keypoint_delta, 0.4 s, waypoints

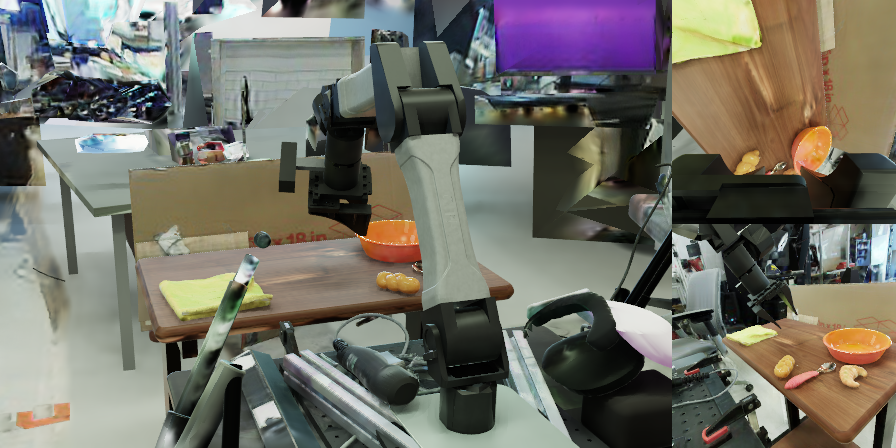R 45 388 1349, -7 86 50, 0 -50 86, 53. Camera 501, 0 28 96, 100 0 0

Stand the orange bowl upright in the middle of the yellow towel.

R539521537517504487525505497
